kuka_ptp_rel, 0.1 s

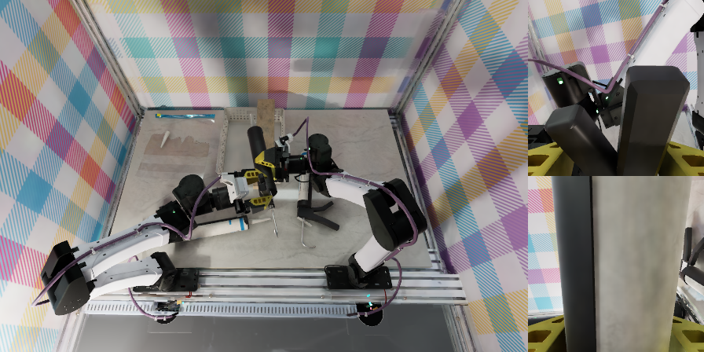R joints 27 91 46 38 -62 86, 286 3 242, 2 100 -6, -4 -6 -100, 49. L joints -52 56 35 24 25 11, 166 -13 325, 24 -97 3, -95 -24 -19, 50. Camera -189 -9 980, 51 0 -86, -1 -100 -1

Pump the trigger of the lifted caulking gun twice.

R: PTP_REL {A1 -0.13, A2 0.06, A3 0.10, A4 -0.21, A5 -0.61, A6 0.76}
R: GRIP(5.6)
L: GRIP(37.6)
